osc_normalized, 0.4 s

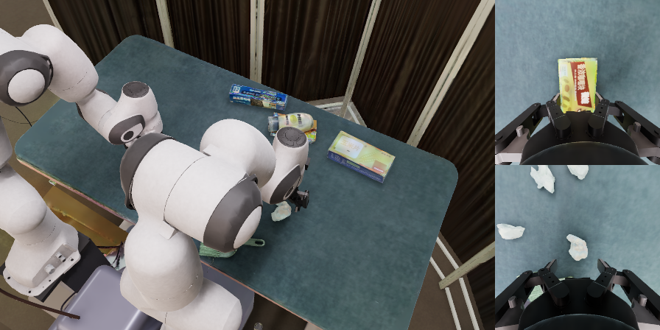R 411 -293 94, 0 -1 -100, 14 -99 1, 85. L 404 163 21, 1 0 -100, -18 98 0, 67. Camera -131 -466 1179, 47 25 -84, 48 -88 1

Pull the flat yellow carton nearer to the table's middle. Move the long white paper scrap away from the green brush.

[0.008, 0.003, -0.062, -0.001, -0.003, 0.044, -0.99, -0.005, -0.002, -0.008, 0.000, 0.000, 0.000, -0.58]
